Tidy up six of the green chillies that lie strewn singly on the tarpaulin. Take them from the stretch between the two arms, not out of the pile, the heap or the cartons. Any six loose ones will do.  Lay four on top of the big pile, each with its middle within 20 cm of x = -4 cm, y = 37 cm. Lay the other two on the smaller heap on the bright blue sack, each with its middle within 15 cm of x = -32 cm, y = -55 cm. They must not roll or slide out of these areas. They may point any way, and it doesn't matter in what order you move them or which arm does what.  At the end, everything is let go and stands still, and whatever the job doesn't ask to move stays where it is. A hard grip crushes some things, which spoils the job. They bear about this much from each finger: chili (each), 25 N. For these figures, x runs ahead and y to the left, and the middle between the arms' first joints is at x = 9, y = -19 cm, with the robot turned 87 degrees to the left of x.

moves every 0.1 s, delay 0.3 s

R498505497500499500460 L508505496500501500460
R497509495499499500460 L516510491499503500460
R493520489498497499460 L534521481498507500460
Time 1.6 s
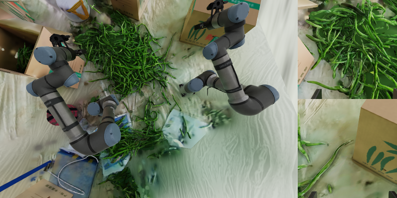C586 R592684394487587547597501526088 L378682344489587549598500522087

R490529484496495499490 L550530472496511499490
R485541478494492498460 L565540463495516499466
R482551472492489497475 L576547456493520499481
R479558468491486496489 L582552452492524500493
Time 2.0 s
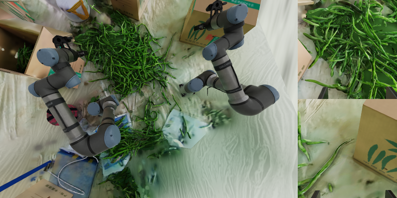C586 R592686393486587547596501527073 L381684342490587548598500520066

R478563465489483495493 L585554449491527500493
R477566463488481494500 L587555448490530501500
R476568462487480494500 L588555447489532501500
R476568462487479493500 L588556446488534502500
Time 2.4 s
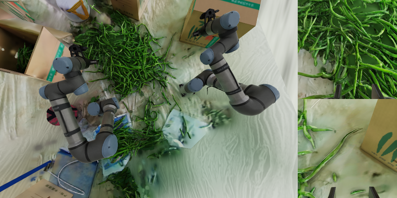C586 R587697387485590540594501535043 L399695332498589545600500504040

R477568462487478492500 L588556446488536503500
R477568462487478491500 L588556446488537504500
R477568462487477490500 L588556447489537505500
R477569462487478490500 L588556446489538506500
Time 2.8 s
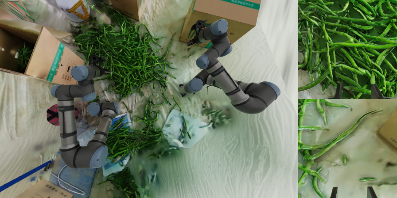C586 R582713378484595528587500549040 L420708320508593536598500478040

R477569461488478489500 L588556446489538507500
R477569461489479489500 L587556446490537508500
R477568462490480489500 L587556446491537509500
R478568463491482490500 L587556446492536509500
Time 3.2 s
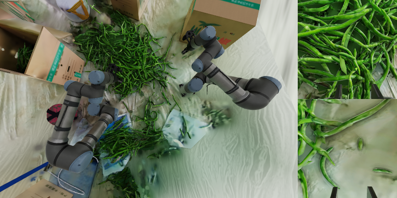C586 R576729369487598515576500565040 L441721308514596523586500449040

R478567463493483491500 L587556447492535509500
R480562466494487493500 L588555447494534509500
R482556469496490494500 L588555447494532509500
R485545475497494496500 L588555447495530509500
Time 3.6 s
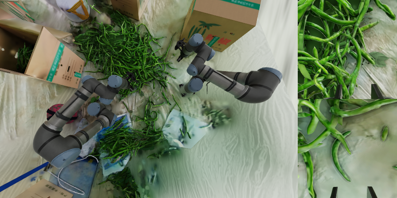C586 R570745360494600505565500576040 L462735295512599511567500426040

R488536480498496498500 L588556448496528508500
R492524487 L586554449497525507500
R496515492 L583553451498522507500
R498508496 L570545459499515505500
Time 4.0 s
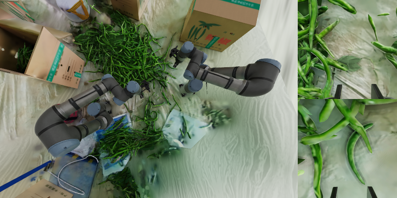C586 R566759353499600501557500582040 L483748283506600503545500410040

R499504498 L558537466499510503500
R500502499 L539525477500505502500
L525515486
L514508492
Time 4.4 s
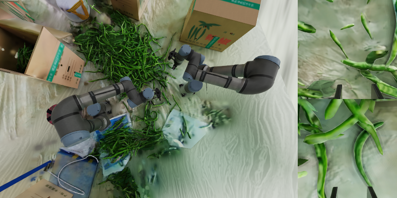C586 R564763350499600500556500583040 L502760272501600500527499404040

L507504496
L504502499
L502501500
hold
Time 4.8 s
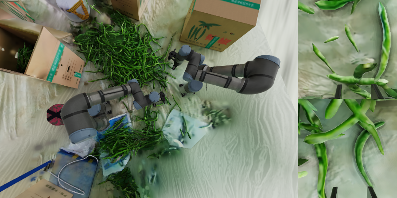C586 R564764350500600500556500583040 L509765267500600500524500403040

hold
hold
hold
hold
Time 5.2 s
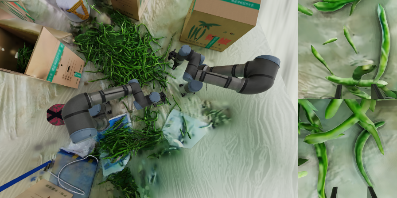C586 R564764350500600500556500583040 L510765267500600500524500403040

R496504497 L504503496
R493508493501501500500 L509507491500501500500
R485517485501502500500 L519516481500503500500
R479524478500503500500 L528524472500505500500
R475531474500504500500 L534531465500507500500
R472535472500504500500 L538536461500508500500
R477534476500504500500 L532536467500507500500
R483531482500503500500 L525534474500505500500
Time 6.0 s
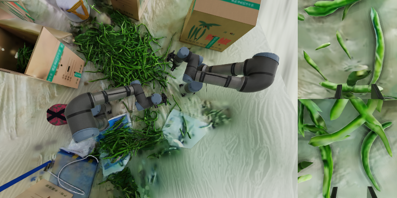C586 R561767347500600500557500582040 L514768263500600500522500403040

R489523488 L516525484500503500500
R494515493 L509516490
R497508496 L505509495
R499504498 L502505497
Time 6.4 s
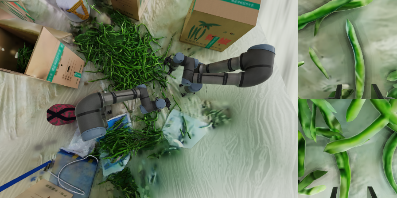C586 R555775341500600500560500580040 L522776255500600500517500401040

R500502499 L501502499
hold
hold
hold
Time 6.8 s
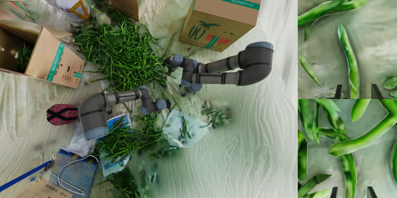C586 R554778340500600500560500580040 L524779254500600500516500401040

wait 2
R501505500 L500503500
R502509499 L500506500
R503517498500501500500 L500510501500498500500
R503522497 L499514501500496500500
R503524498 L499517501500495500500
R502524498500502500500 L499519501500494500500
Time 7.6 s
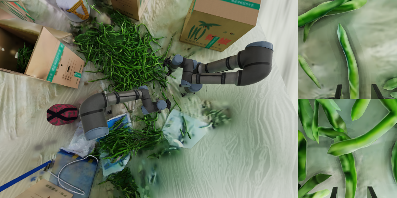C586 R555779340500600500560500580040 L524780254500600500516500401040

R501518499500501500477 L499518501500495500500
R501512500500501500477 L499516501500496500500
R500507500500501500477 L499512501500497500473
R500504500 L499508501500498500473
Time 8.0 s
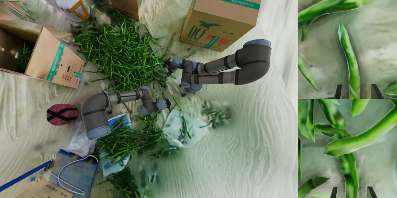C586 R555784339500600500561500579040 L524784254500600500519500402040

R500502500500500500484 L499505500500499500473
L499503500
L499502500500500500486
L499502500
